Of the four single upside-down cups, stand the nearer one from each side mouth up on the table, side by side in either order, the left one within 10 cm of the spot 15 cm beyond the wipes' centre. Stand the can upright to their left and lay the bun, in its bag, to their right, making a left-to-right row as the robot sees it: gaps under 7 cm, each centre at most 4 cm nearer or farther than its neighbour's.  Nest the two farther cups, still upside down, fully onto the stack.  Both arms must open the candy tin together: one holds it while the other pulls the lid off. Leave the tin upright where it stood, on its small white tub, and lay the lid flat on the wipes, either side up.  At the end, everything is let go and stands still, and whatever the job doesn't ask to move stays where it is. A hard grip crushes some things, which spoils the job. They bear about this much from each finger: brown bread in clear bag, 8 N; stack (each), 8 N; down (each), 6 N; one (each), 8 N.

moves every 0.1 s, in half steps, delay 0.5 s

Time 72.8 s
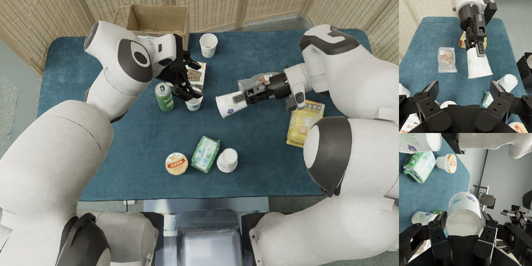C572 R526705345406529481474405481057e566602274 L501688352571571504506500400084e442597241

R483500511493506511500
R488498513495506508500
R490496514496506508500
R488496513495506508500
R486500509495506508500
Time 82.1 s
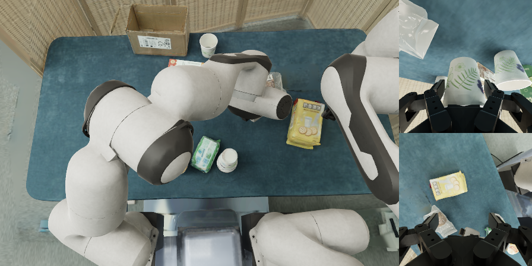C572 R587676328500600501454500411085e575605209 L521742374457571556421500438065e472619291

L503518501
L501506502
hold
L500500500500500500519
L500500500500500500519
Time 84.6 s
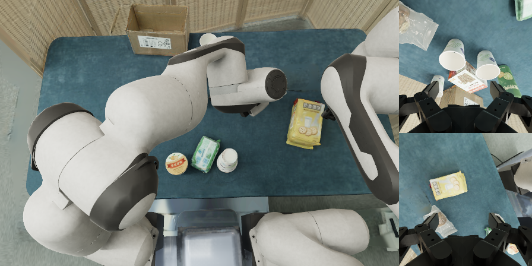C572 R587676328500600501454500411085e575605209 L517719359475590536424504435085e457602269

R453554511498506501500 L463506469476500475500
R452556516498506501500 L467504474481500477500
R457552516500506500500 L476506475482500481500
R456552514501506502500 L476504475483500483500
R454554513501508502500 L474502476483498483500
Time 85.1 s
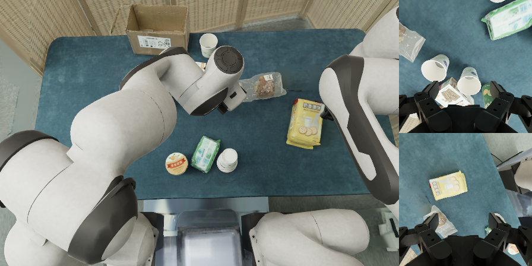C572 R584679329500600501453501412085e575605210 L506720352495599513427506432085e451599260

R452554516500508500500 L472502476482498481500
R466538511 L481502484487500488500
R464536507501504502500 L482502485487500488500
R458538507501506502500 L482502479486500484500
R445554508498506501500 L473504478482500481500
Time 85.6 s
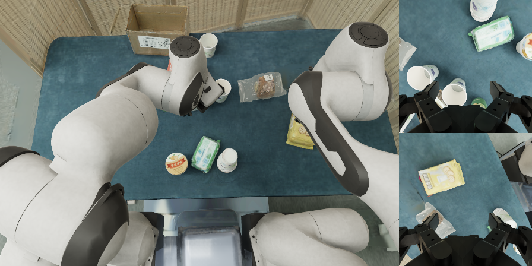C572 R573693332500600500448500415085e574603214 L498721346513599498429507430085e448598256

R459540509 L477502485489500487500
R461528504501504502500 L487500483487500488500
R452526497 L484502480486498484500
R433540491500504500500 L471504479482498481500
R454532496 L478504487489500487500
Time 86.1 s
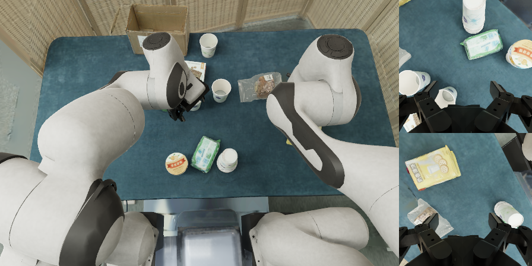C572 R562705333501600500444501417085e572600220 L492722341526595485431507428085e446597256

R456520495 L487502483489502487500
R446514488499504503500 L485500482486500484500
R428522480 L471502481482498481500
R450520487 L477504489489498487500
R457512486 L489500487489500487500
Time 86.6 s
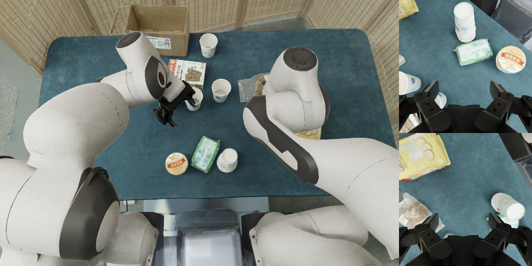C572 R550713332501600500441501419085e571599226 L486723337538589474433507426085e444597258

R446506480 L487500481486500484500
R427508470 L471502481482498481500
R449508478 L477504489489500487500
R457506482 L487500488489500487500
R447506479 L486498484486500484500
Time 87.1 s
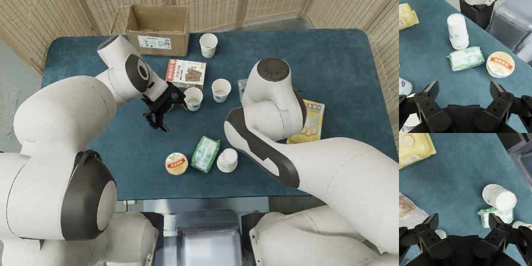C572 R538717329500600500440500420085e569598229 L482723333548581465435506424085e442598261

R427508470 L471502481482498481500
R447508479 L477504489489498487500
R454506485 L488500490489500487500
R446506480 L486498484486500484500
R425508470 L471502481482498481500
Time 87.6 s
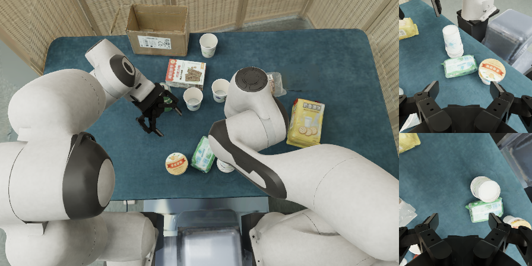C572 R523719322500600500440500420085e568598229 L476723328558568456436505423085e440599267

R447506479 L477504489489498487500
R455506483 L485498488489500487500
R446506480 L484496485486500484500
R426510468 L470504481482498481500
R447508479 L474506488489500487500
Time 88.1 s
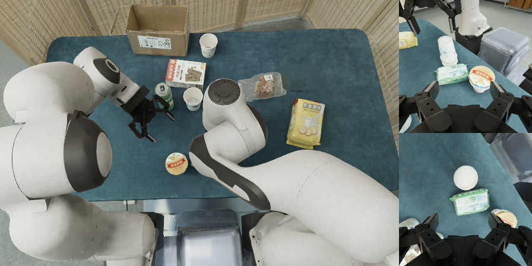C572 R508720315500600500440501420085e566598231 L469724324568553449439502421085e437602275

R456516484 L495518487492502490500
R453524483 L506532483492500490500
R442530475 L504546477491498486500
R455522483 L500538483494498489500
R474520493 L504524494
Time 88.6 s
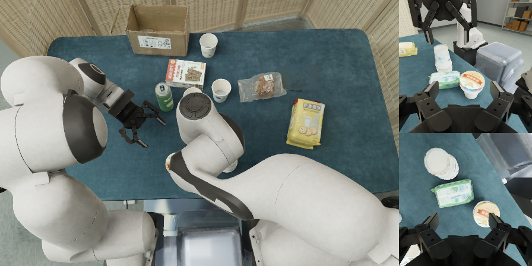C572 R495722309501600500440501420085e562597235 L463726320574538445440500420085e434607285

R481522494 L510518498
R483524494 L513522495
R484518497 L511522494
R487512499 L509516497
R489512498 L507510497
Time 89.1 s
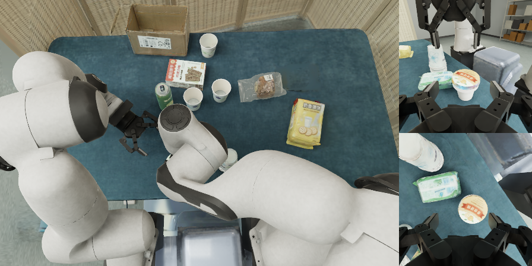C572 R485727305500600500440500420085e557597241 L464734315576530443440500420085e432613294

R490514497 L509512497
R489514498 L509514497
R489512498 L507514497
R491506499 L506506498
R496502501
